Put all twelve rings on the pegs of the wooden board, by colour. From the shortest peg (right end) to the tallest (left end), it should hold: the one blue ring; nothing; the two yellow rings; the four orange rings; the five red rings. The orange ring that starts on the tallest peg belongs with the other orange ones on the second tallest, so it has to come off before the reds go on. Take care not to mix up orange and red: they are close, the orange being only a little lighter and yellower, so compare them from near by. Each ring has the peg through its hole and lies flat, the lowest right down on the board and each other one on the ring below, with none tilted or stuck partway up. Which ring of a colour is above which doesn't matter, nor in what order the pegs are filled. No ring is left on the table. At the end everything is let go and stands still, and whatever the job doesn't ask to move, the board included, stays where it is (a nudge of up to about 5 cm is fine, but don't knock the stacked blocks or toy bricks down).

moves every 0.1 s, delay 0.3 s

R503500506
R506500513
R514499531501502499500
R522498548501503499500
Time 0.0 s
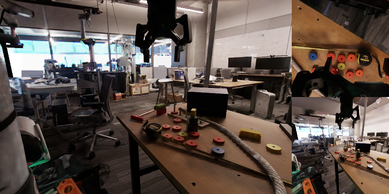C513 R511507348497600496416500554082e422423273

R529498566502504499500
R534499578502505500500
R536500582502505500500
R537501582502506501500
R534500574501505501500
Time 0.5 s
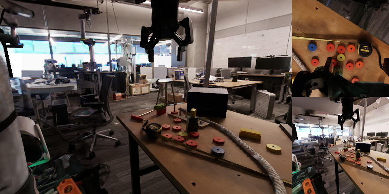C513 R516507359500600497417501555082e428421279

R531499566502505501500
R524498552502504501500
R519497541502504501500
R512496527502503501500
R507496518501503501500
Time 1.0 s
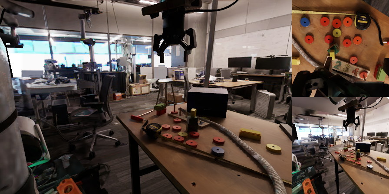C513 R526508383501600498419501558082e444419296

R503496512
R500496508
R499496506
R498496505
R498497504
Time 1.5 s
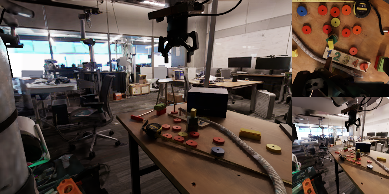C513 R531508391501600499420501559082e450420303

R498497504
R498499502
hold
hold
hold
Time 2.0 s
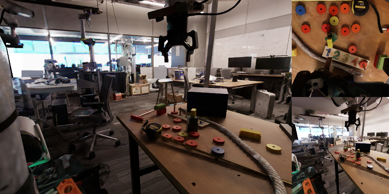C513 R530507392501600500420501561082e450420303

hold
hold
hold
R501504507500493500464
R503510514500487500464
R507525534500470500467
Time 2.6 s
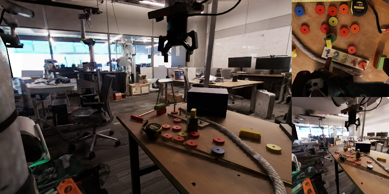C513 R530507392500600500421500561082e451420304

R511539551501455500476
R517556569501443499484
R521568580502435499493
R522575581501435499500
R524576578501437499500
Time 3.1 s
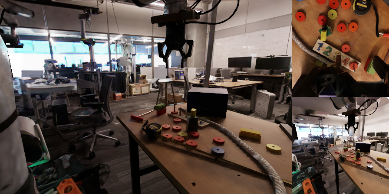C513 R530513400499600499407500537049e455422310

R524570565501447498500
R523564554501456497500
R520552538501469497500
R517541526502478496500
R514528517502486496500
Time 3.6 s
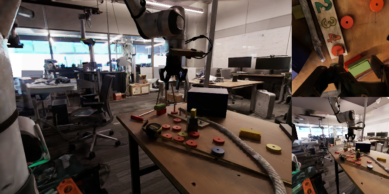C513 R533539425497600499406496467045e471435330

R511519510502490496500
R509509506501493496500
R508504505501494496500
R507501504502494496500
R507500504502495496500
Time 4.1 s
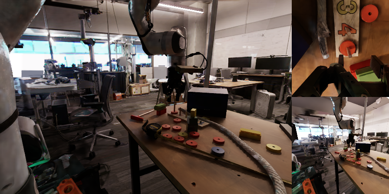C513 R535554432496600499414496449045e478444338

R506500503501495496500
R506500503501495496500
R505501502501496497500
R503501501501497498500
hold
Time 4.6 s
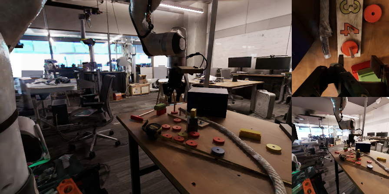C513 R536555433497600499415497448045e479445339

hold
R499501498
R499500498
R499500498
R499500498
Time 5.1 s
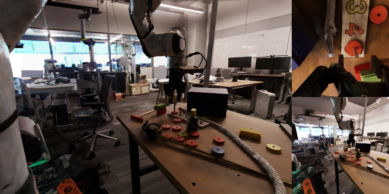C513 R537555434500600500417500445045e479445339

R499500498
R499500498
hold
R499498499
R500498499
R500498499
R500504499
R500511499
R500523499
R501534500
R502539501
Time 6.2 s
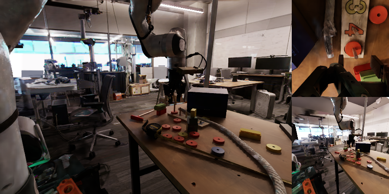C513 R537556434499600500417500445045e479445339

R503539501
R504530502
R504520502
R504510503
R504504503
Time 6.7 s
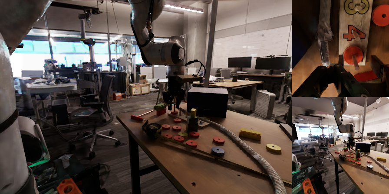C513 R536566433499600500417499445045e480448341

R504502503
R504502502
R504502502
R504502502
R503502503
R503502503
R502502504
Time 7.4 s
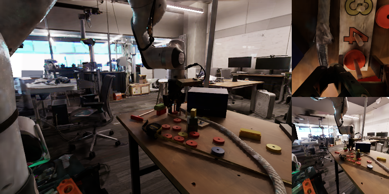C513 R537569433499600500417499444045e481449342

R501502503
R500501502
hold
hold
hold
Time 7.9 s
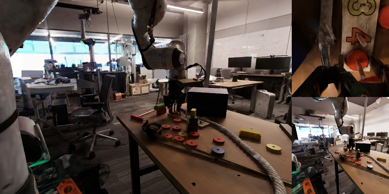C513 R537569434500600500417500445045e482450342

hold
hold
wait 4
R499500498499500500460
R499500498499500500460
R499500499500500500460
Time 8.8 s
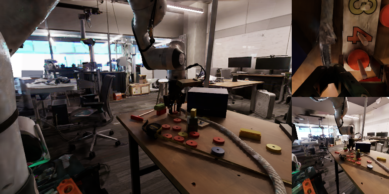C513 R537569434500600500416500445045e482450342

R499500499500500500464
R497485495500500500464
R494471492500500500464
R494452492
R494436493
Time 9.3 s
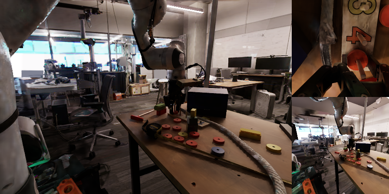C513 R537569434500600500416500445035e481450342

R494439493
R493449495
R498471492
R504489488
R510508482
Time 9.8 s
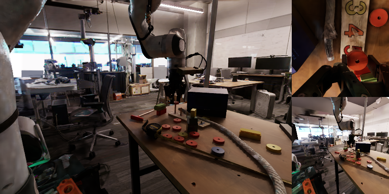C513 R538554433502600499416501445035e478444339

R515518476
R512524480501499503490
R508527487502498502490
R503522497504497501490
R500517502504497501490
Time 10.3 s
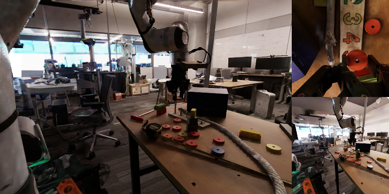C513 R541551427501600497415500447035e478442336

R499510504504497501490
R499506504504497501490
R500503504504497500490
R500503504504497500490
R500503504504497500490
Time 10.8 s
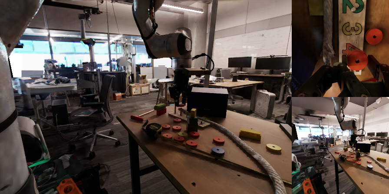C513 R543557424500600496415498448035e480443336

R499503503504497501490
R499503502503497501490
R498501501502498501490
hold
R498499501
R498498501
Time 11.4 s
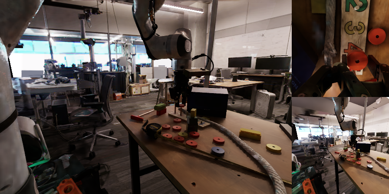C513 R543558425501600498416500445035e480443336

R498498500
R499498500
hold
hold
hold
